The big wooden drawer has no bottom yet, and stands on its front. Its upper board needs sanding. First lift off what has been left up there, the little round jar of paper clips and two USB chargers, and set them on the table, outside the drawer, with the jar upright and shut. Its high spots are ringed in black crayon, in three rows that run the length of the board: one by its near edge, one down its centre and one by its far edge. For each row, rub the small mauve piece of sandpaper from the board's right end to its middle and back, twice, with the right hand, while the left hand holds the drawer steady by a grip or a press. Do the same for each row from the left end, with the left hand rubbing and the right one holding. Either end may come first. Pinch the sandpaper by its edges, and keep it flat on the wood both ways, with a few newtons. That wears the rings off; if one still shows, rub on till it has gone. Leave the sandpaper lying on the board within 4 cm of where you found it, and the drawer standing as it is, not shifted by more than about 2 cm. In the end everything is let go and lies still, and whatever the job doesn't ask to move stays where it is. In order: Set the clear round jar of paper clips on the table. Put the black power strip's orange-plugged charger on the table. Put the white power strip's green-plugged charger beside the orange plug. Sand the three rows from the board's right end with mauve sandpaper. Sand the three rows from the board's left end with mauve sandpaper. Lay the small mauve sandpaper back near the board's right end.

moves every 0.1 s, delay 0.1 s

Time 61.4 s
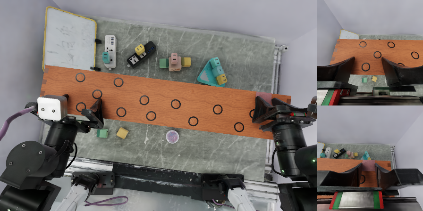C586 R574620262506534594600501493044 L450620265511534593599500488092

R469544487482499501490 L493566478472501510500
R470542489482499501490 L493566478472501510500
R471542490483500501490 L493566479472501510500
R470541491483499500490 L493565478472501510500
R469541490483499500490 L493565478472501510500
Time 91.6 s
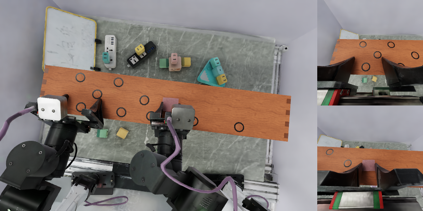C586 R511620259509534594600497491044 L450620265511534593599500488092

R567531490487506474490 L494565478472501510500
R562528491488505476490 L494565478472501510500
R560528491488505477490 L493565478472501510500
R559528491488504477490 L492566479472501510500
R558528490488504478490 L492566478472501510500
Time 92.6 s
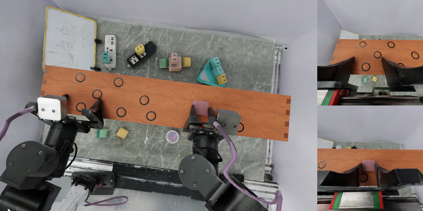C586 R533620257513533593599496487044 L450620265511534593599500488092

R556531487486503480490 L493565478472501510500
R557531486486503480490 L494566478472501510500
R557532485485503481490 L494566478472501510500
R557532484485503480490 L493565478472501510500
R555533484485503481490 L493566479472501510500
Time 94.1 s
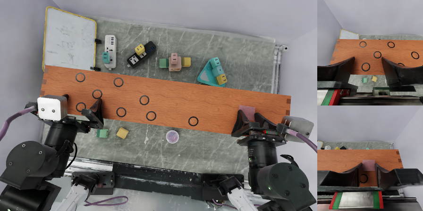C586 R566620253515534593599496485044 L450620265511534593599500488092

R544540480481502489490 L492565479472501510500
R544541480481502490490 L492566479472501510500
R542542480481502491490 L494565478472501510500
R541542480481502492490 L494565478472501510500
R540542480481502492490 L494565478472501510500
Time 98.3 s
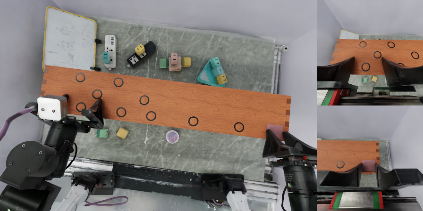C586 R582620239510535593599499489044 L450620265511534593599500488092

R474543486482496505490 L494565478472501510500
R468542487482496504490 L493566478472501510500
R471541488483498502490 L492565479472501510500
R473540490483500500490 L492566479472501510500
R475539492484501499490 L493565478472501510500
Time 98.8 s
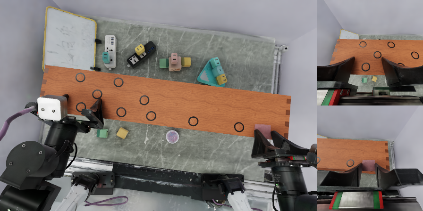C586 R572620240505534594600500495044 L450620265511534593599500488092

R474541493483502498490 L494566478472501510500
R473542493483501498490 L494566478472501510500
R472544492482500498490 L494566478472501510500
R472546492481499497490 L493566478472501510500
R470545492481497496490 L492566479472501510500
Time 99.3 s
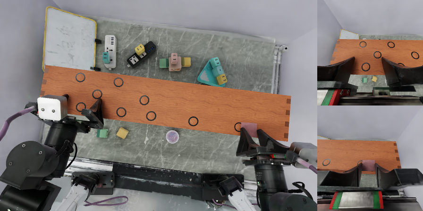C586 R562619241507533594600502492044 L450620265511534593599500488092

R470544493482496495490 L492565478472501510500
R472543493483497494490 L493566478472501510500
R472543493483496494490 L494566478472501510500
R470542493484496494490 L494565478472501510500
R469541493484495495490 L493566478472501510500
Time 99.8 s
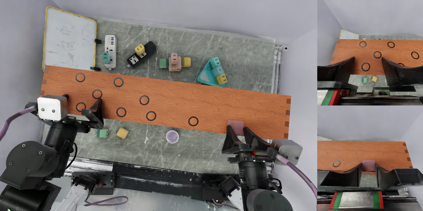C586 R553619243508533594600501492044 L450620265511534593599500488092

R469538494486496496490 L493565478472501510500
R469534495487496497490 L493565478472501510500
R469531495488497498490 L493566478472501510500
R467529496489497498490 L493566478472501510500
R466529496490497499490 L493566478472501510500
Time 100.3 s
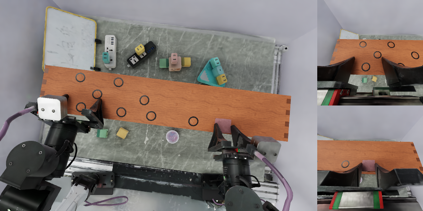C586 R544620245508533594600500491044 L450620265511534593599500488092

R467528496490497499490 L493565478472501510500
R466528495490497499490 L493566478472501510500
R465528495490496499490 L493565478472501510500
R463532495489495498490 L494565478472501510500
R462536494488494498490 L493565478472501510500
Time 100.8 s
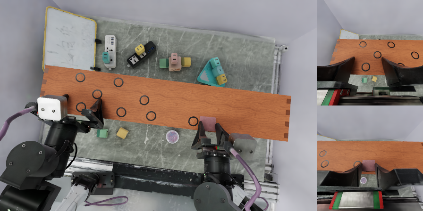C586 R534620246509533594600500490044 L450620265511534593599500488092

R462536494487494498490 L493566478472501510500
R461536493487493497490 L493566479472501510500
R463536493487493496490 L493566478472501510500
R465536492488494495490 L494566478472501510500
R466537492487492495490 L493565478472501510500
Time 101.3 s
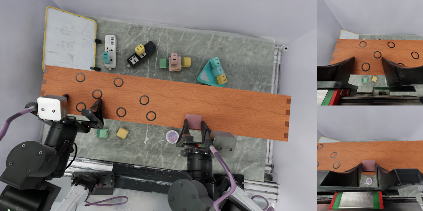C586 R524619248510532594599503489044 L450620265511534593599500488092

R464537492487490495490 L493566478472501510500
R465536492487489496490 L493565479472501510500
R463537492487488497490 L493566478472501510500
R463533493488488497490 L493565478472501510500
R464530494489488498490 L493565478472501510500
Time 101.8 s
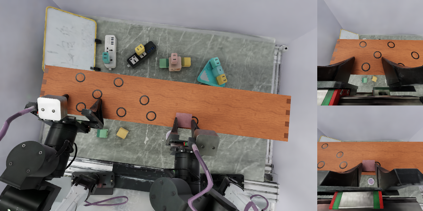C586 R517620249509531595600501490044 L450620265511534593599500488092

R465530494489488498490 L493566478472501510500
R463530494489487498490 L494566478472501510500
R460530494489487498490 L494566478472501510500
R458531494489486498490 L493566478472501510500
R457533494489486498490 L492566478472501510500
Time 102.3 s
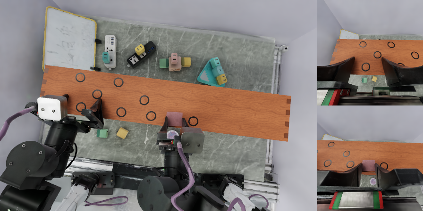C586 R510620250505532595600500494044 L450620265511534593599500488092

R456536493488486497490 L493565479472501510500
R453541492487485497490 L494566478472501510500
R450545491486485496490 L494565478472501510500
R458545490486486496490 L493566478472501510500
R465545490486487496490 L492566479472501510500
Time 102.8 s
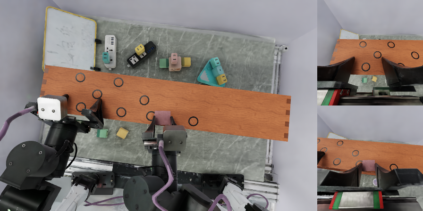C586 R502620251501531595600501499044 L450620265511534593599500488092

R470546489486487495490 L493566479472501510500
R471546488486487495490 L494566478472501510500
R471546488486487495490 L494566478472501510500
R471546488486487495490 L493566478472501510500
R473546488486488494490 L492565479472501510500
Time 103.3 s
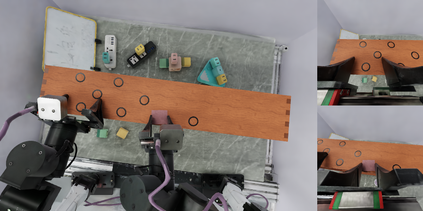C586 R501620251500531595600502499044 L450620265511534593599500488092

R474546488486488494490 L493565478472501510500
R474546488486488494490 L494565478472501510500
R502540491487493479490 L494565478472501510500
R530534495488499465490 L493566478472501510500
R535531494488500466490 L492565478472501510500
R540528494490502470490 L493566478472501510500
R545527492490503474490 L493566478472501510500
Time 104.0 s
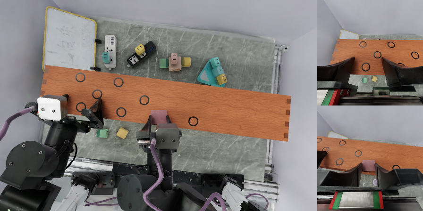C586 R501620251501532595600498500044 L450620265511534593599500488092

R550525490491504475490 L494566478472501510500
R557525489491505475490 L493565478472501510500
R562525490491507476490 L493566478472501510500
R566527491490508474490 L493566478472501510500
R569529492489509473490 L493565478472501510500
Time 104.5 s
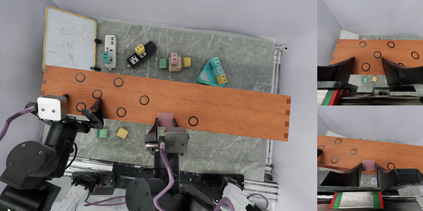C586 R507620249502533594600497499044 L450620265511534593599500488092

R570529491489510472490 L493566478472501510500
R571530491489510471490 L493566478472501510500
R570529490489510471490 L493566478472501510500
R569529490489510472490 L493566478472501510500
R569529490489509471490 L493566478472501510500
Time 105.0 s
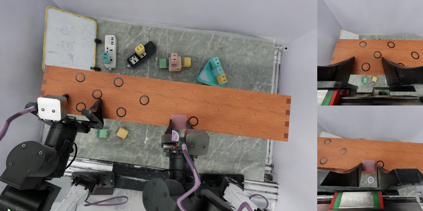C586 R517620247507534594600498493044 L450620265511534593599500488092

R569529490489508471490 L493566478472501510500
R571530490488507471490 L494566478472501510500
R575530489487507470490 L494565478472501510500
R571528490488507474490 L493565478472501510500
R561525490489505478490 L492566479472501510500
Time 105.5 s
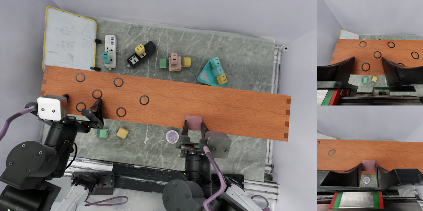C586 R528619246512534593599496489044 L450620265511534593599500488092

R557525490489503479490 L492565479472501510500
R557525489489503479490 L493566478472501510500
R556525488489502480490 L494565478472501510500
R554525488489502480490 L494566478472501510500
R556528487488502479490 L494566478472501510500
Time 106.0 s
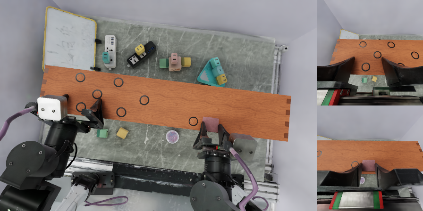C586 R539620245514534593599497487044 L450620265511534593599500488092

R557530486487502478490 L493565478472501510500
R558533484485502477490 L493566479472501510500
R558537481483503475490 L492565479472501510500
R555537481482502476490 L493566478472501510500
R553538481482502477490 L493566478472501510500
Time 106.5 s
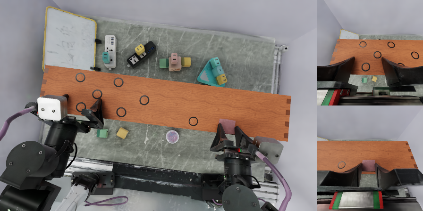C586 R550620243514533593599497486044 L450620265511534593599500488092

R553539480481502477490 L494565478472501510500
R552540480481503478490 L493566478472501510500
R551541479480503479490 L493566478472501510500
R550543479479503479490 L493565478472501510500
R548541480481503482490 L494566478472501510500
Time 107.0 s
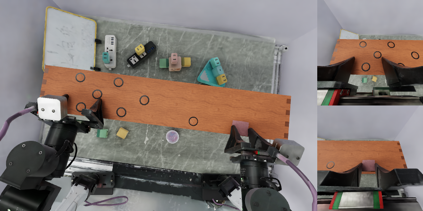C586 R560620242515534593599496486044 L450620265511534593599500488092

R546539481482502484490 L494566478472501510500
R545537482483502485490 L493566478472501510500
R544535482483502486490 L492565479472501510500
R541535482483501488490 L492566479472501510500
R539534482483500490490 L493566478472501510500
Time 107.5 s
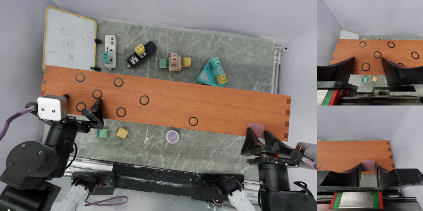C586 R571620240516534593599496484044 L450620265511534593599500488092

R538535483483500491490 L494566478472501510500
R537536482484500492490 L494565478472501510500
R535536483484500494490 L493565478472501510500
R534537482483500495490 L493565478472501510500
R526537484483500494490 L493565479472501510500
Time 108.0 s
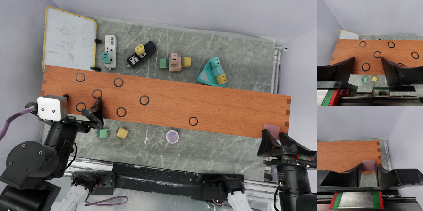C586 R582620239517534592598497483044 L450620265511534593599500488092

R516537484483499494490 L493566478472501510500
R510537484483500494490 L493566478472501510500
R509537484483501494490 L493565478472501510500
R510537484483502495490 L493565478472501510500
R510537484483502495490 L493565478472501510500
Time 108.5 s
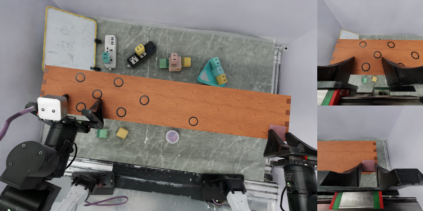C586 R584620239516534593599496485044 L450620265511534593599500488092

R510537484483502495490 L494566478472501510500
R510537484483502495490 L494565478472501510500
R494537486484497503490 L493565478472501510500
R479537488485492511490 L492565479472501510500
R472536489486491510490 L492566479472501510500
R468536490486491508490 L493566478472501510500
R464535491486492505490 L494565478472501510500
R467534492486496502490 L494566478472501510500
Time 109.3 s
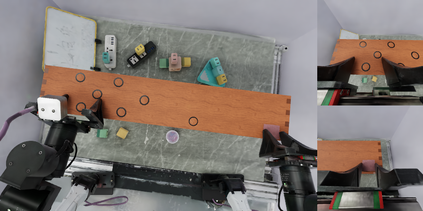C586 R577620240507534594600500492044 L450620265511534593599500488092

R471533493487499501490 L494565478472501510500
R475532495487502500490 L493565478472501510500
R477531496488503499490 L492565478472501510500
R476530496488503499490 L492566479472501510500
R474529497489502499490 L493566478472501510500
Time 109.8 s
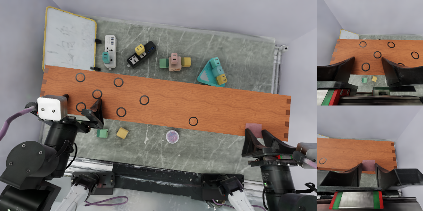C586 R565620241505533594600500495044 L450620265511534593599500488092

R474527497489502499490 L494565478472501510500
R473527497489502499490 L494566478472501510500
R473526497490501499490 L493566478472501510500
R474525497490501498490 L493565478472501510500
R474525497491501498490 L493565478472501510500
